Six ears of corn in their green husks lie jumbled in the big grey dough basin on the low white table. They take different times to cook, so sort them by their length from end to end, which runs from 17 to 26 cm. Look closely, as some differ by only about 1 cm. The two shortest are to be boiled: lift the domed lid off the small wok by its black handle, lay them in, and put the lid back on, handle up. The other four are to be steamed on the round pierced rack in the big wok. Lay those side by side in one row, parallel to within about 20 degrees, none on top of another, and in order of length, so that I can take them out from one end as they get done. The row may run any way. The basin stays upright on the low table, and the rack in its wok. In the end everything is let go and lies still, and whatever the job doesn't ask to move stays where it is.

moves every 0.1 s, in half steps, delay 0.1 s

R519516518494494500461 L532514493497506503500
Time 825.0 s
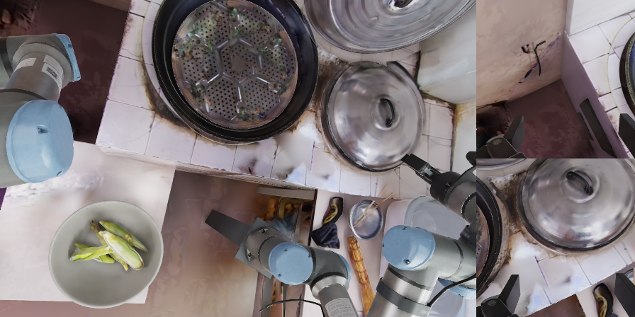C571 R677652260525588539584501445088 L454649406527587541583500445088

R537534537490486499461 L564526489496514507500
R568558565481476497463 L606546474492524512500
R580570579479472497480 L620556463490528515500
R593580592474468499500 L632564444489532517500
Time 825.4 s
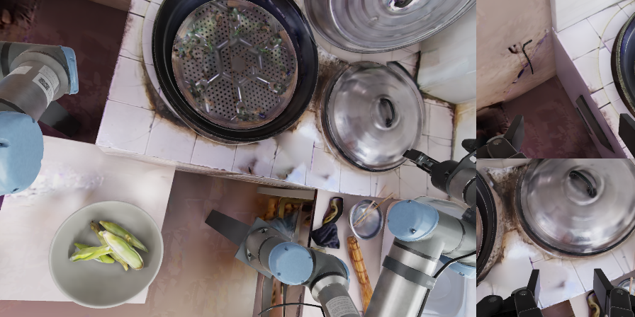C571 R685659268522591535589496454051 L467655403527589536577502437088

R593582592475468502500 L628564436490532515500
R596582594475466502500 L620564421488534514500
R596582594476464503500 L612566411488534514500
R596582594478464505500 L601564397490534512500
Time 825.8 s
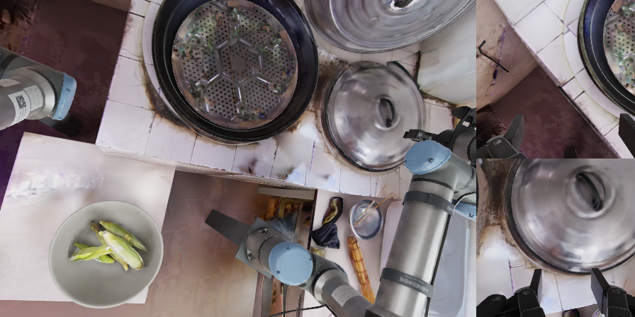C571 R702674285515596523596491474049 L490666390524594524562504422088

R594584593478464505500 L593564390489532509500
R594584593478464505500 L581560380488532508500
R594584593479464506500 L575560375488532508500
R594582590479464509500 L563560367488534508500
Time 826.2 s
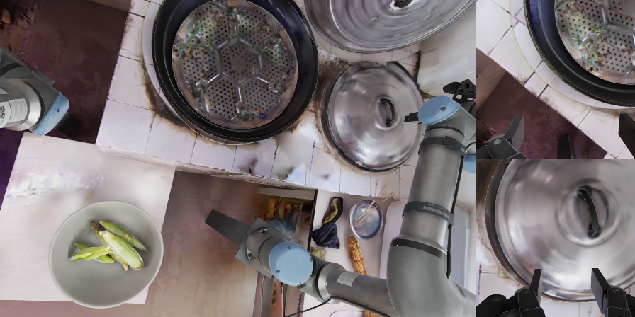C571 R721691305507599511600493502049 L508679367522597511542501409088

R592582589481466510500 L557562365489534507500
R576568575485470508500 L546562363488534505500
R562556560488476505500 L541562359488534505500
R532530530492488504500 L528560356488534505500
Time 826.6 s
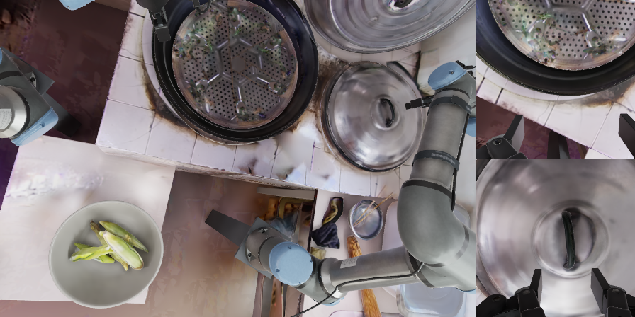C571 R735704319501600501598499522049 L517690342519598499521495402088

R517514511 L521560355487534502500
R501502498 L508560355487532500500
L502560352487532500500
L493560350487532500500
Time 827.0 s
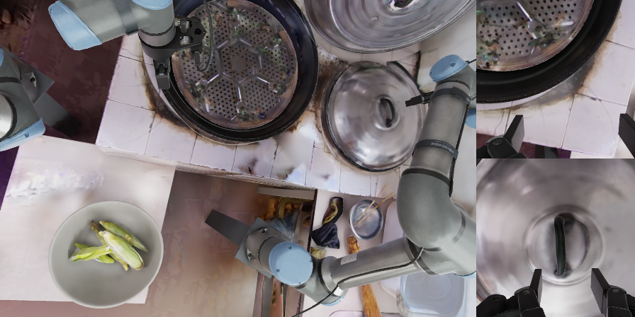C571 R737705320500600499597500523049 L519699318517598489503488401088

L489560352487534500500
L482560354486534498500
L480558354486534498500
L469560358485532496500
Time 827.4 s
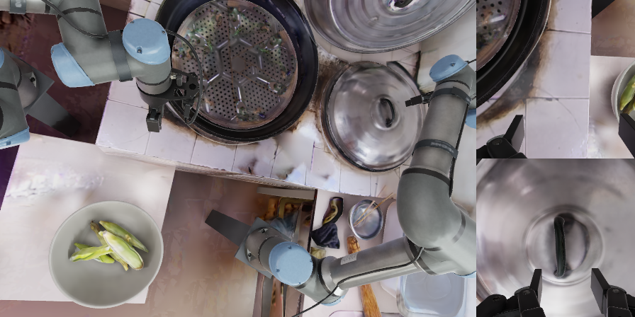C571 R737706320500600499597500523049 L517710291514596477482480404088

L460560359485532496500
L435556369487532494500
L417548375487532494500
L404540382485532493500
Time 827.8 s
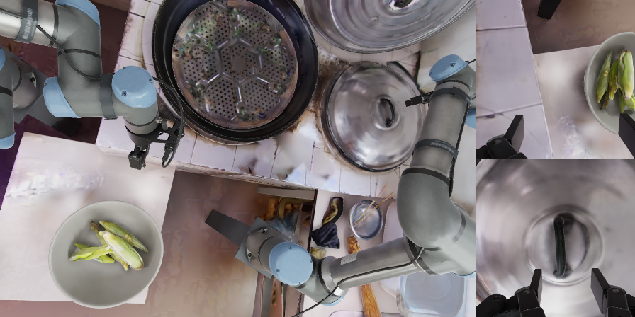C571 R737706320500600499597500523049 L509720266511593466462473411088

L402534380484530491500
L404532382485530490500
L402530380485530490500
L416526398487526491500
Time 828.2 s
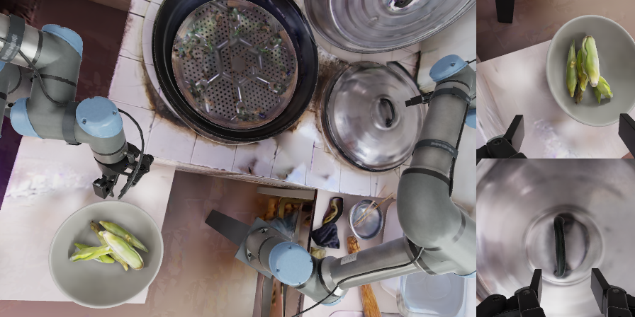C571 R737706320500600499597500523049 L489728242509589454442467425088

L429522414488520492500
L461512454494510495500
L483506480
hold
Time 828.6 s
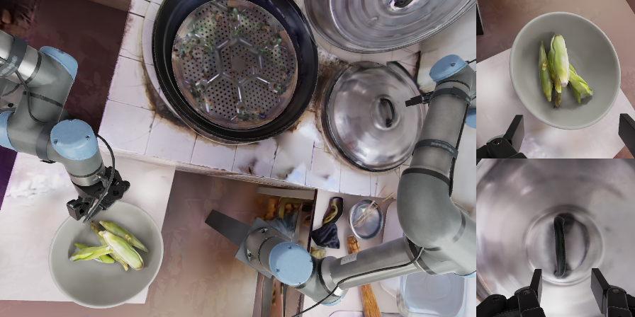C571 R737706320500600499597500523049 L480730231508586449435466432088

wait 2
R500526500500496500500 L507514480509502502500
R497554500500492500500 L515528458516506503500
R496580499500488500500 L528546424527510505500
R493584499500488500500 L534556411532510506500
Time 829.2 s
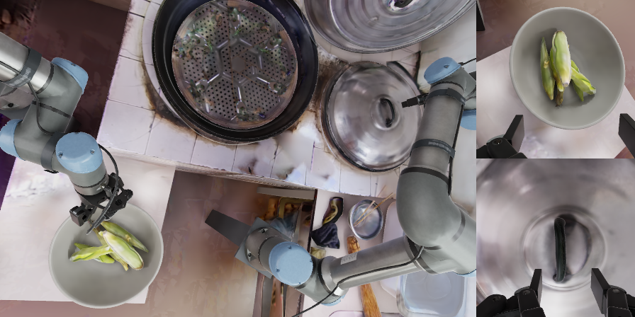C571 R737713320500600499596500527049 L482735225505590457433470432088

R494570500500492500500 L540564395536512507500
R496556502500494500500 L539566392538512508500
R497544503 L539568389539514510500
R496544502 L539568389539514510500
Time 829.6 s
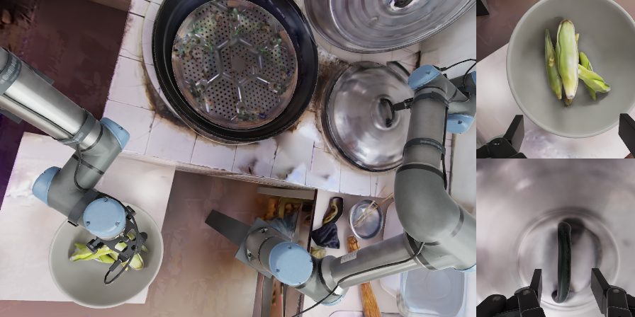C571 R737724320500600499595500531049 L490746206497598479429483431088

R497544500 L539568389538514511500
R497544500 L539568389538514511500
R499528502500500500495 L538566393537512513500
R499512502500500500495 L537564398535512511500
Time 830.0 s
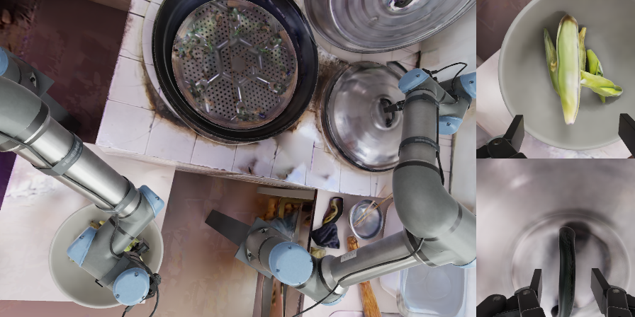C571 R737731320500600499595500531049 L496757188490600501425493435088

R499500502500500500460 L530552415529510509500
R497498500500500500460 L523544430525508508500
R497496500500500500460 L511524462513504506500
R497496500500500500475 L504510483506502502500
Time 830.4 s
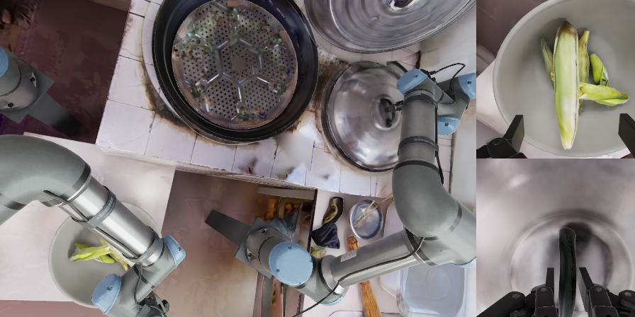C571 R737732320500600499595500531021 L501766173485597519421500439088

R499494502500500500484
R499496502500500500484
R499496502501500498484
R499496502
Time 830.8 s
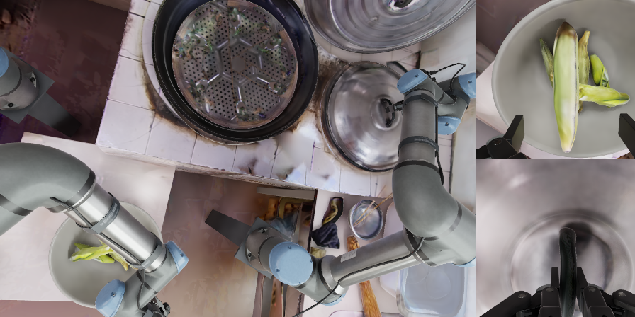C571 R737732320500600499595500531017 L501767173484597521421500439088

R499496502
R499496502
R502496501
R502496501
hold
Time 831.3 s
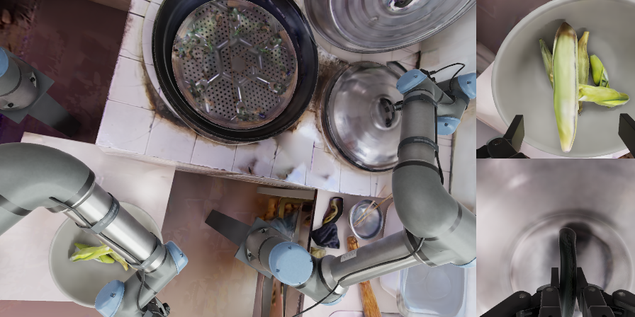C571 R736731320500600500595500531017 L501767172484597521421500439088

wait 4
R498470499 L495530506
R497440497 L490558512
R478426479 L481600523500498500500
R460440461 L477620527
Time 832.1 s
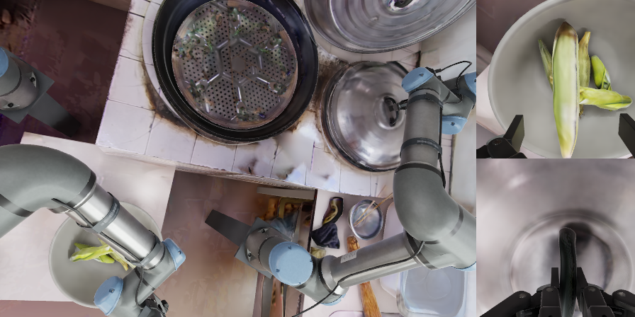C571 R736725320500600500595500531017 L500773174485597520421500439088

R428468431500500500490 L475628529
R412488415503500500490 L478620526499498502500
R398502403 L482598521
R400500405503500497490 L486580517
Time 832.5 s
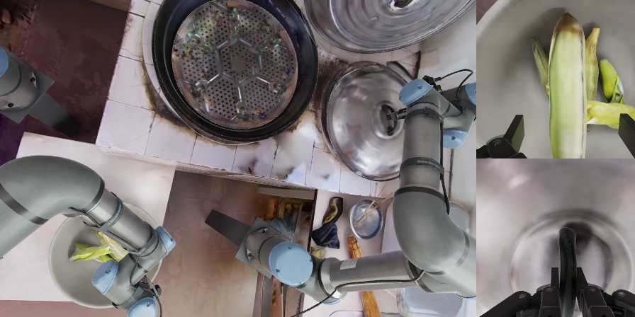C571 R721719305501600501595499531017 L496796178485597519421500438088

R400500405 L491558513
R403500404503500497490 L492550512
R403502404 L492544512
R400502405503500497490 L494544510
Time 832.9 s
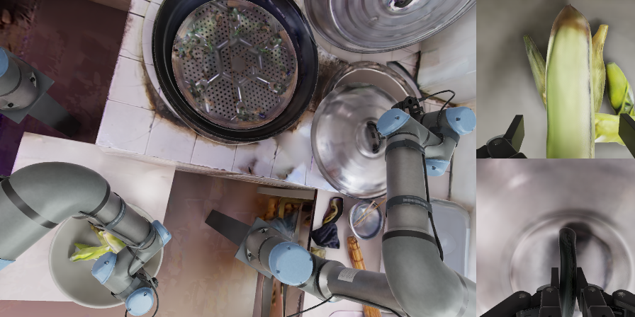C571 R706718290502600502595497531017 L495804180484597519421500438088

R400502405 L494536510
R401502403503500497490 L496528507
R412502415 L498518506
R423504424 L499514504
